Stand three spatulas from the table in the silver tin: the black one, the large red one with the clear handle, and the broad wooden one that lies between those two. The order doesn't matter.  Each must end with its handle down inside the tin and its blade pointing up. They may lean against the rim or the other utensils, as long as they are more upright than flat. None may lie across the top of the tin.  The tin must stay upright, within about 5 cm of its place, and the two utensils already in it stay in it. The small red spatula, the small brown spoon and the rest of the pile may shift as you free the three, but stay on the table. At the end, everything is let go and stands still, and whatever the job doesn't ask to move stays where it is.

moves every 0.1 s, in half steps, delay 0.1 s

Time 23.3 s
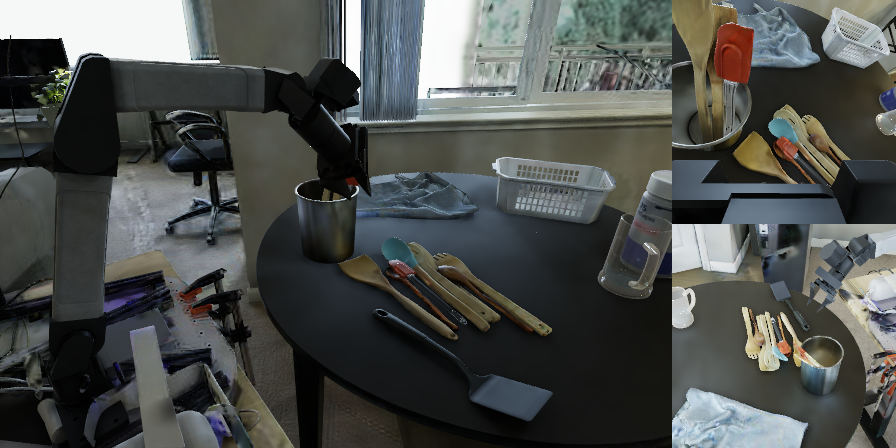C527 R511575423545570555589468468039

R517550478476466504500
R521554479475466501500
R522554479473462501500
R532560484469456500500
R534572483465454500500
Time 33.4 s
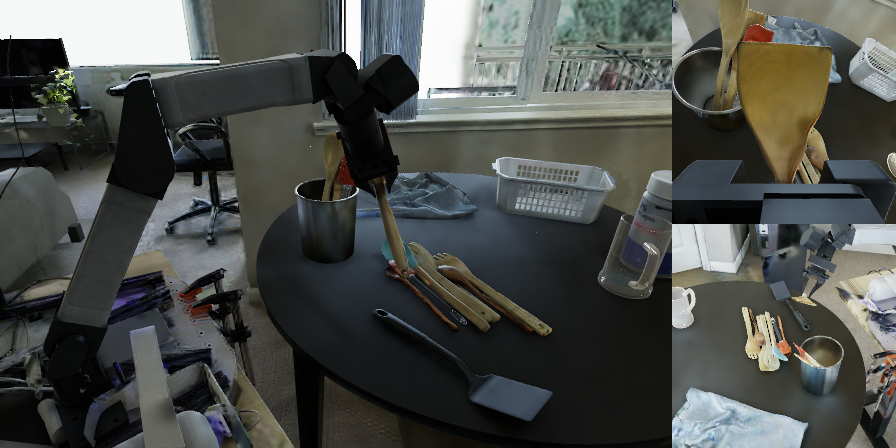C527 R519568418524567570596471495021

R468344547548522491490
R462346562552522494490
R450346573555526497490
R462366554545520494490
R463358556548524491490
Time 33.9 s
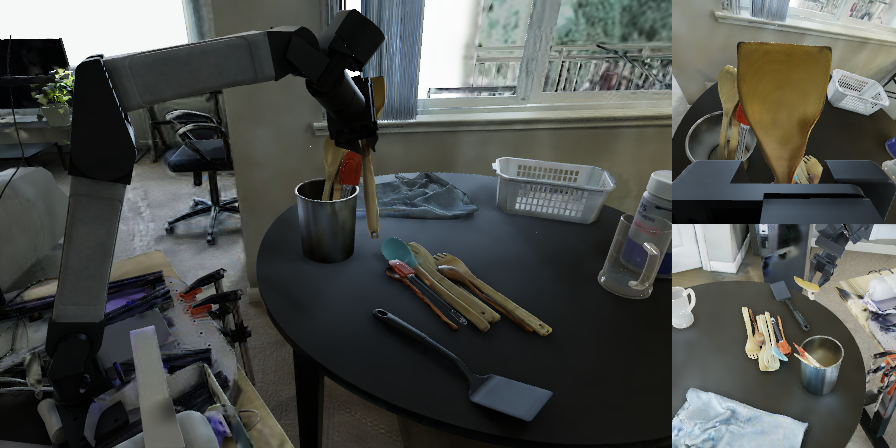C527 R512552429532550581594477476021

R469356560550530491490
R465366565550534493490
R463370571550532493490
R465376565550530491490
R473388557550532493490
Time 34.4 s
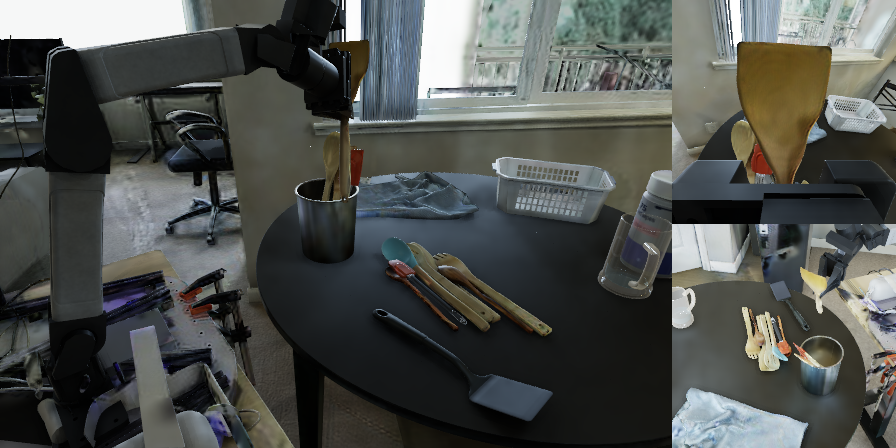C527 R505541444540535585592485463021

R476400554550534493490
R476404556550534493490
R485406531542528491490
R490412522541526489490
R494420515541526489490
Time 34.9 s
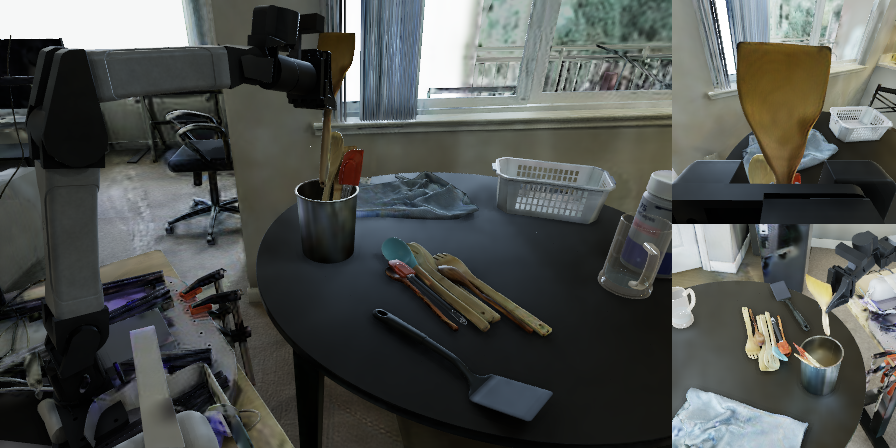C527 R497540462549522585587495451021

R494432513538524490490
R490432514538522492490
R488422511536518489490
R496416499532516488490
R502420492530514490490
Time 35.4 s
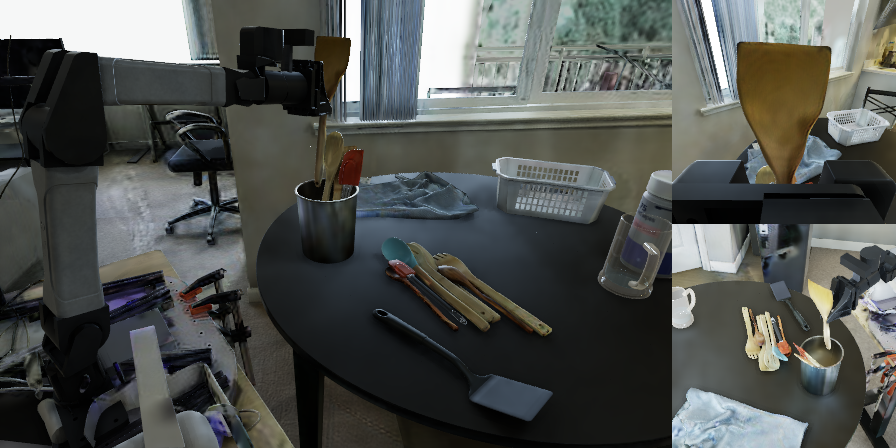C527 R494542469557512582582500443021

R503428488527514491490
R498434491525512493490
R494440492524510494490
R493440494524510494490
R495440495524510494490
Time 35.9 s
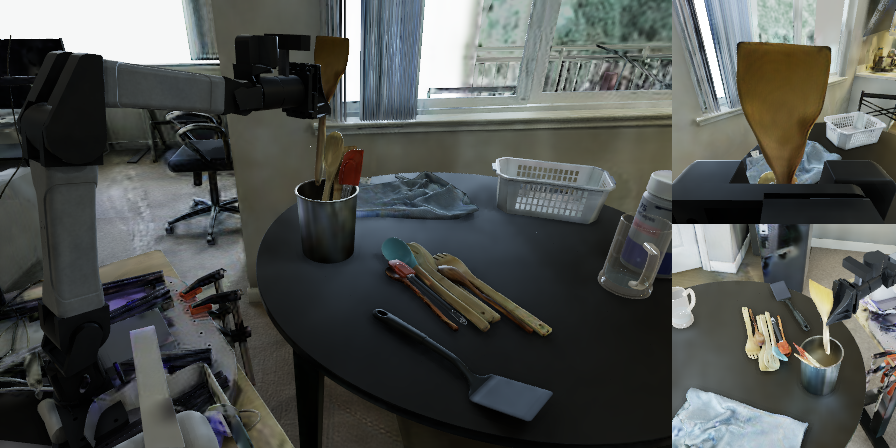C527 R494543470560507580580503440021

R498436491523510494490
R499432489521508493490
R502432486519508493490
R502436484517506492490
R502438484514506494490
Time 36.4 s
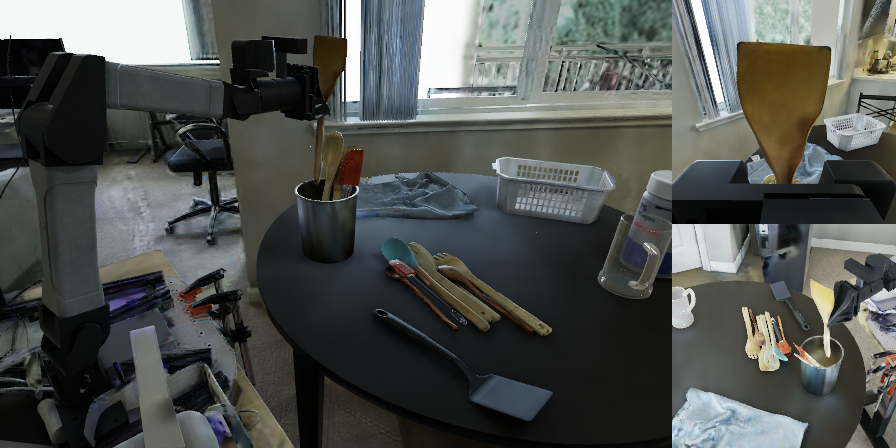C527 R493543472561504579579505438021

R500440485514506494490
R500442485514504494490
R499444487512504495490
R497450489510502494490
R500466494507502496490
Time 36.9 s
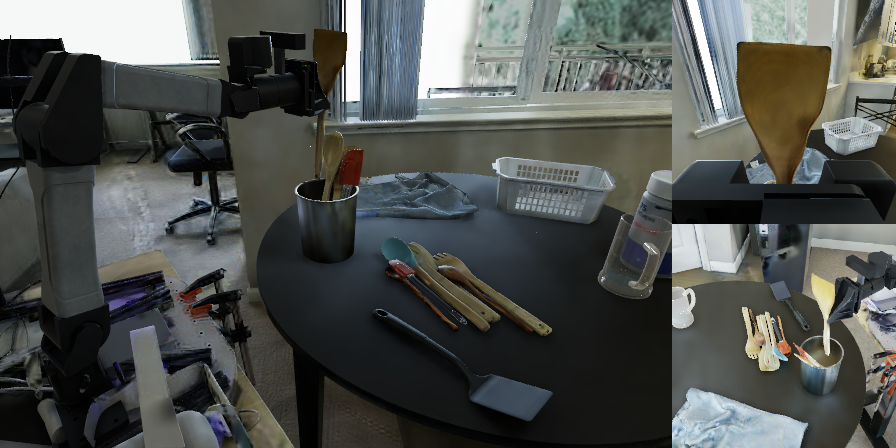C527 R494539470563500578577506437021

R501480498
R504492501
R503498503
hold
R501504502
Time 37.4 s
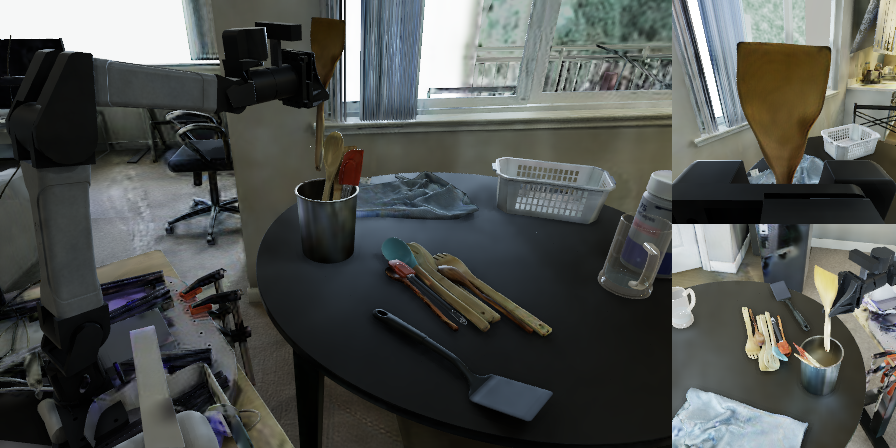C527 R493534470564496577577507437021

R501512502
R501514502
R501514502
R502514501
R502514501
R501514502
R496538505495498503490
R493564509495496505490
R493592510492498506490
R492614512492498506490
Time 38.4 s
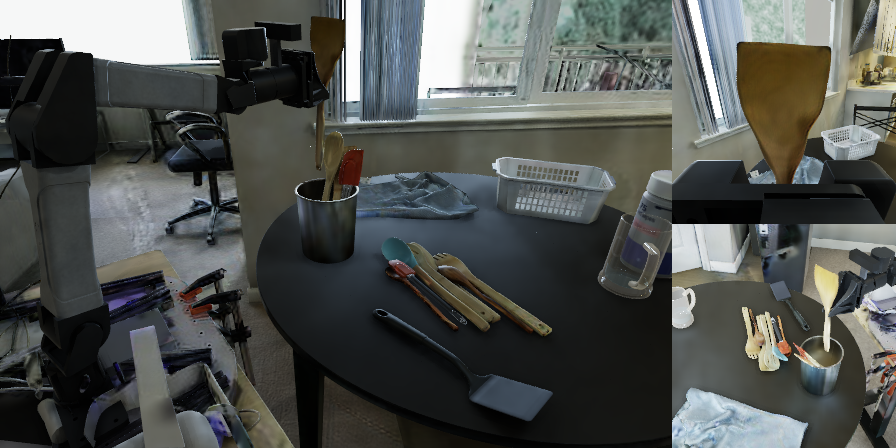C527 R493536470564496577577507437021

R494604515495498503490
R495600517
R497602518498498499490
R498598516
R498602516
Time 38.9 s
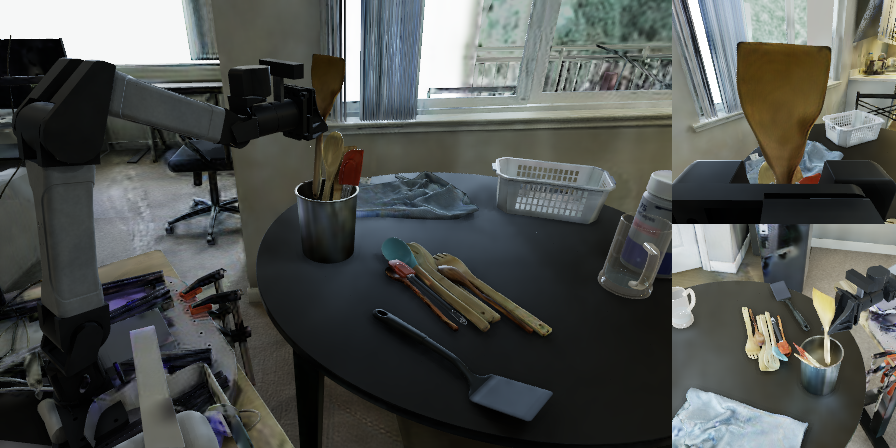C527 R492553471563501578577507437021

R496598515498500499490
R496580513
R495574511
R496566507499500498490
R496564505
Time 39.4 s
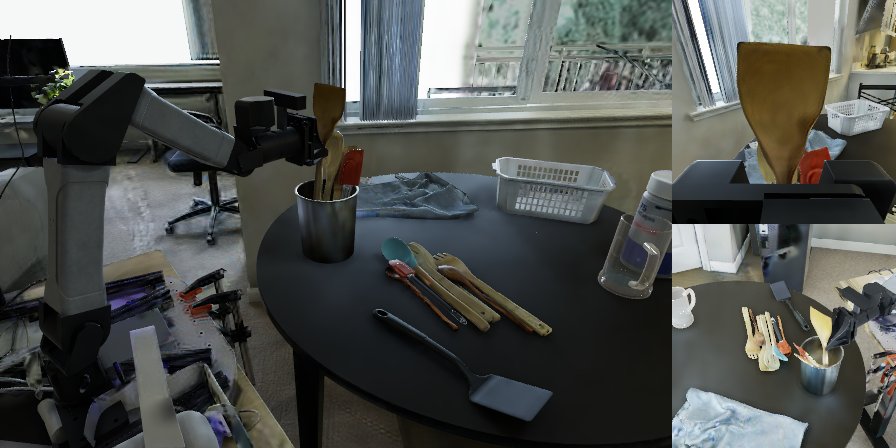C527 R492567473563502578577507437021

R496564505
R495558505
R495554503
R496550501
R496550501494500500490
